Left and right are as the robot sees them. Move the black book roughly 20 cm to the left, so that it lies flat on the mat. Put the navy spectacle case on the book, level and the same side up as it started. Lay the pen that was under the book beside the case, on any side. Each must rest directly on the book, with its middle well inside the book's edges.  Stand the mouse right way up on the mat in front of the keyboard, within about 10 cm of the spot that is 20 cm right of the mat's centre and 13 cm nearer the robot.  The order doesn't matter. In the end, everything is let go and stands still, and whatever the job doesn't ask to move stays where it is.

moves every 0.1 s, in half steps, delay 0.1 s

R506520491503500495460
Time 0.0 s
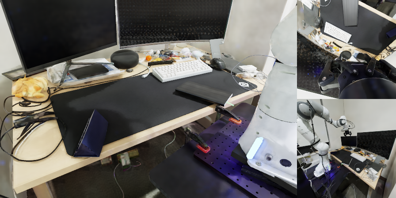C531 R521507458487596526438512422088e599440343

R511538484507500493460
R524578467515502483460
R536608453522504478464
R549634436527504471474
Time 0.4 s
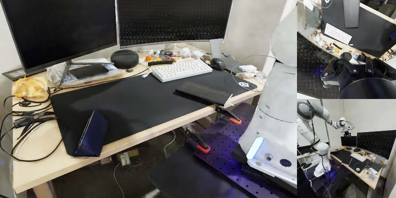C531 R522514456492596528439517423061e599440342

R559648424531504470483
R565652421533504468492
R569652420535504469500
R569652424535502469500
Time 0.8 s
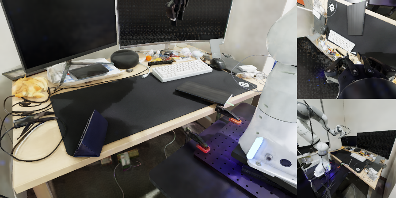C531 R529540445511590541444540428040e597441335

R568650427533502470500
R566650429533502468500
R563650432531504468500
R555654435531504468500
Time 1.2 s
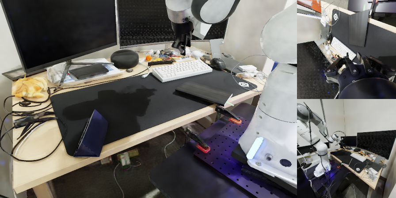C531 R537560434526580554451559435039e590442332

R549660436527504471500
R544654439523504471500
R534648443520504474500
R514624457513506483500
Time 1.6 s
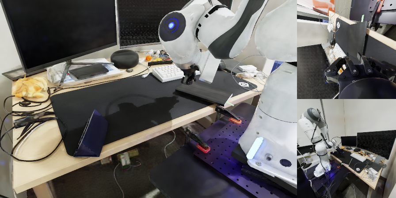C531 R548581424540563566464577447039e575441345

R496602468508506490500
R487572484501506496500
R485544495
R486522503
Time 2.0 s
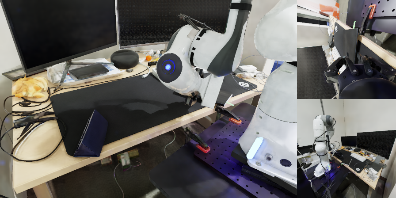C531 R551594418545558568469582451039e565445373

R490506510
R494498513
R498498511
R501498506
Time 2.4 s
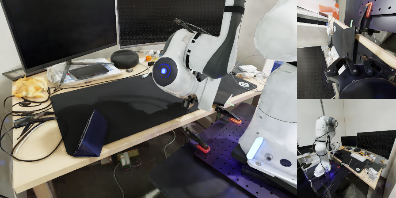C531 R549596418545557568469582452039e563447379

R503500504
hold
hold
hold
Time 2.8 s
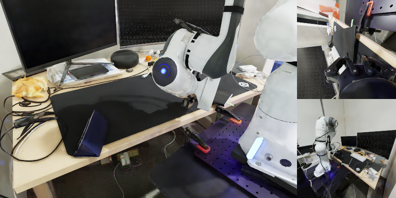C531 R549596419545557569469582452039e563447379

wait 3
R502506502
R505514505
R507520507
R510524508
R507526507
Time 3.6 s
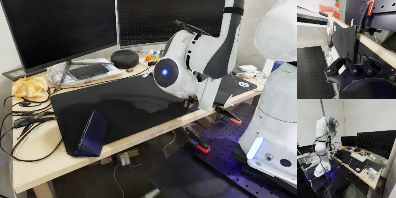C531 R550597420545557569469582452039e563448381

R507526507
R505524507
R505524507500502500500
R505524507
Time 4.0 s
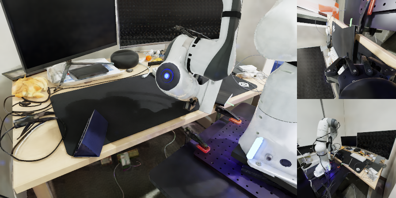C531 R552601421545557568469582452039e562451387

R505524507
R506520511
R508518513
R510516512
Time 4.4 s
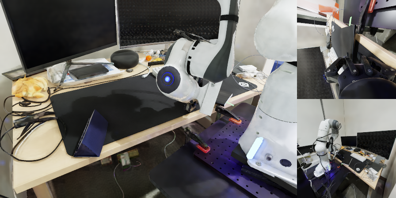C531 R553603424546556569469583453039e561453391

R512516512
R500500500500500500500
R500500500
R497500494
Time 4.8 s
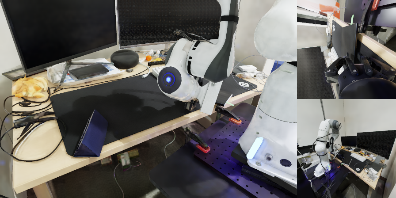C531 R553603425545556570469583454039e561453391

R497500494
R502502498
R504502501496502503500
R505502503
R509502506494502503500
R512504508492502503500
R509504506492500503500
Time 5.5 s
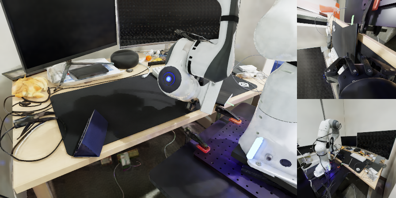C531 R554603426546556569468583454039e562453392

R507504503492500503500
R504504499492500501500
R504504497494498501500
R504504497494498501500
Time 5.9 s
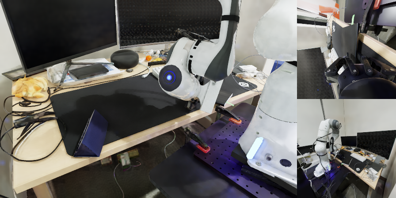C531 R555603427546556569468583454039e563453392

R504504497494498501500
R504504497494498501500
R504504497494498501500
R504504497494498501500
R504504497494498501460
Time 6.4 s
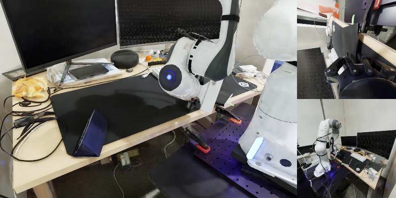C531 R555603427546556569467583454039e563453392

R504504497494498501460
R504502497494498501462
R504496501498498498472
R504494499498498498476
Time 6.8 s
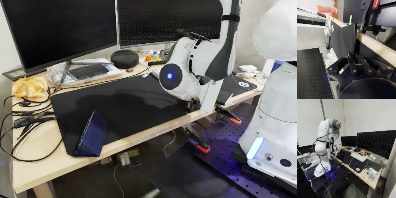C531 R555604427546558567467581452023e563453392

R504494499498498500476
R502496500500500500476
R502496500
hold
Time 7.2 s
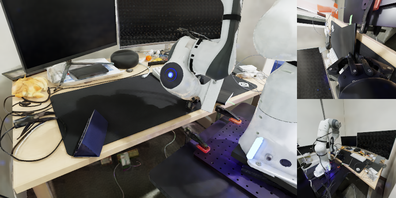C531 R555604427545559567467581452023e564452390

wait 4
R503478504504500497490
R503460508506500497490
R504428509507500495490
R504402509509502494490
R493384505509500494479
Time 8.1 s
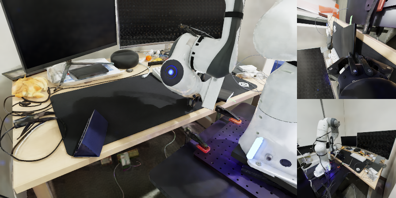C531 R556600428547557567468582453020e565449385

R484374499509500496481
R450398481508506499483
R420422464508514499484
R387450448508520499486
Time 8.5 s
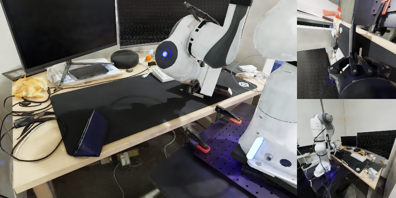C531 R553586427550555566467583455014e568442367

R363472438506526497486
R349486432501532496486
R346502425497536494490
R349512420497540492490
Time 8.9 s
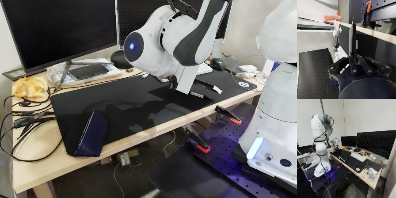C531 R535579419555554563462584462014e564444366

R353516417497540492490
R375524425496538491490
R397530436498534490490
R434542453500526490490
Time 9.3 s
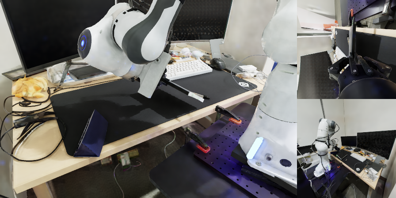C531 R513581409564556553455583466014e550453381

R461550466500520490490
R483546475502514489490
R494536481502510489490
R497524486504508489490
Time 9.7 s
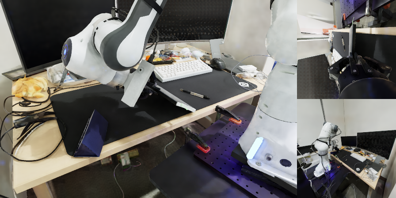C531 R508587406567557548453582467014e543460386

R498520488504506491490
R497516486505504493490
R497516486505504493490
R497514486505504493490
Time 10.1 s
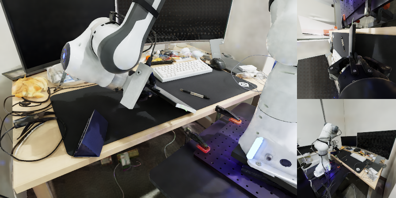C531 R508589407568556547454583468014e541462388

R497514486505504495490
R499514486505504495490
R499514486505504495490
R499514486503504495490
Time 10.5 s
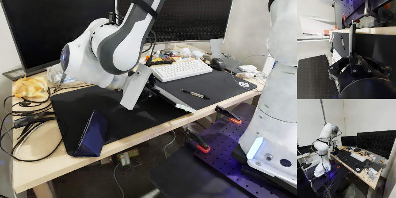C531 R508589406569555547455584469014e540463388

R498512488
R499510492
R499508494
R499506496
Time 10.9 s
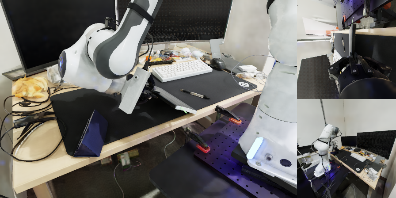C531 R508590405571552548457585471014e538466389

R501504496
R501504496
R501504496
R502512498494500509526
R504522497487500519526
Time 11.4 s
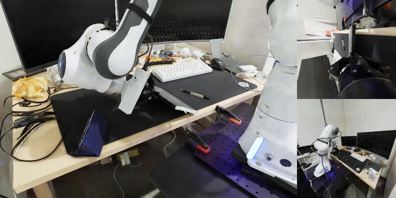C531 R508590405571552547457585471014e538466389

R504536497481500528526
R513528504481500528517
R516516509480498526508
R514506512484494525500
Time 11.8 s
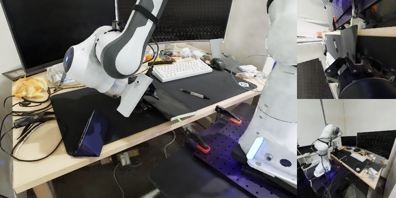C531 R506601403563568538442573464040e541465392

R512498512486492523500
R512494512488490523500
R508488511489488520500
R504486509488486521500
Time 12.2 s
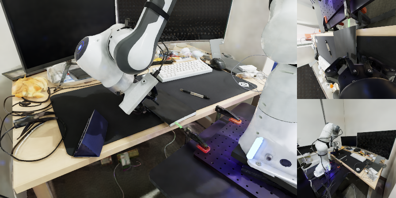C531 R505604402555577532433563461040e546462393

R501484506487484519500
R498482502487486519500
R498472500484486523500
R500464498482488526500
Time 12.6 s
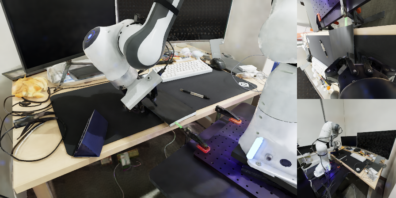C531 R503605402545585527427552457039e552458392

R511438504479488532500
R525416514478488535500
R560416538483482532500
R592426560490476524500
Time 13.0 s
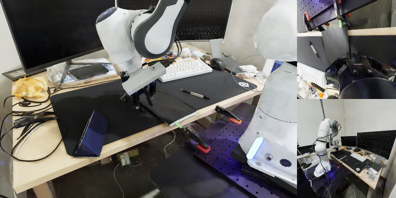C531 R498598399524597509417525451039e562450384

R637454585499468516500
R665476600502462512500
R681490609504458509500
R685496612501456508500
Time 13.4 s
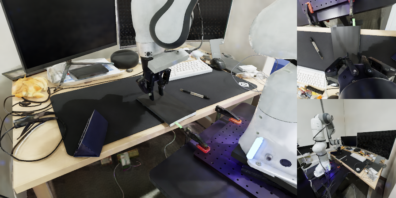C531 R511594409512599504419512442039e570442369

R683500609498456509500
R675502602496454509500
R659504591494456509500
R643504580494458509500
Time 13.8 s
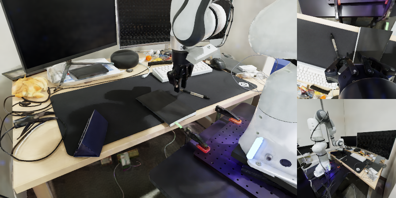C531 R539595428504600502430505429039e575441366

R606504556493466507500
R576504539495470505500
R540502521496476503500
R516500511498480502500
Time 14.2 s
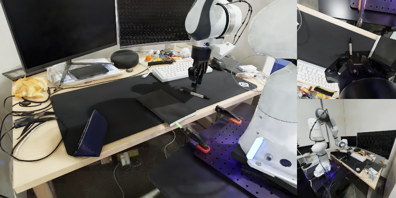C531 R552596435501600500437500423039e578441369

R507498505500484500500
R505496503500486500500
R505496503500488500500
R505496503500488500500
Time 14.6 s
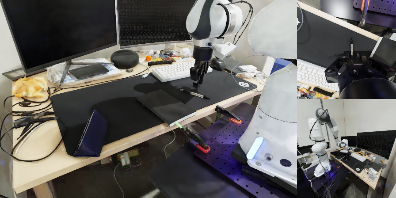C531 R553596436500600500439500421039e578441370

R504496501500490500500
R506496501500492500500
R504498501
R504498499
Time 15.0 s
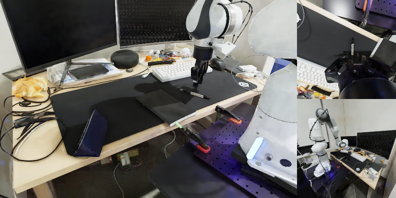C531 R553596436500600500442499418039e579441370

hold
hold
hold
hold
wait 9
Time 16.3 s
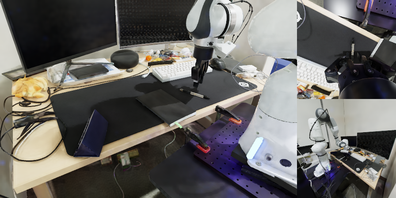C531 R554596437500600500443500418039e579441370

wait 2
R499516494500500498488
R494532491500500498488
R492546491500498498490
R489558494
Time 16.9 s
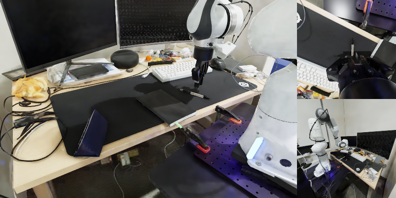C531 R554597435502600499443500418027e579442371

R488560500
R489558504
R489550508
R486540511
